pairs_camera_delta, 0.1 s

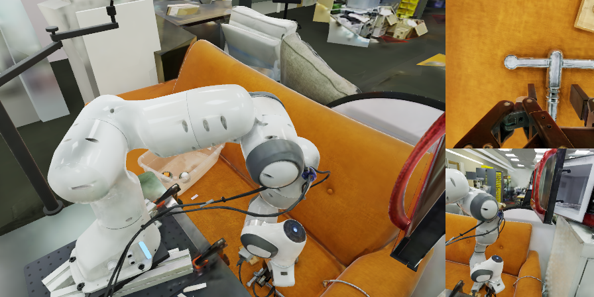R 149 472 1013, -14 72 68, 68 -43 60, 42. Camera 1030, 0 -78 -63

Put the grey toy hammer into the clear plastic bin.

position x=+3 y=+7 z=+5 rotation rx=-0.9 ry=+1.4 rz=-0.3
